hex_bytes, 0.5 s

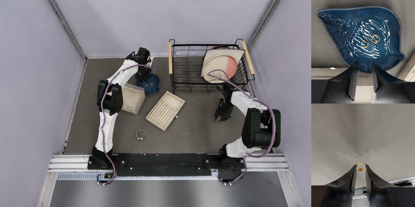R 330 902 392, 5 99 9, 87 0 -50, 20. L -100 869 643, 14 92 36, 93 0 -36, 30. Camera 946, -3 88 48, 100 3 0

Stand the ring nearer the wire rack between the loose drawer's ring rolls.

6465A36C980C7CB760D907568324D68319CF9EFAA0
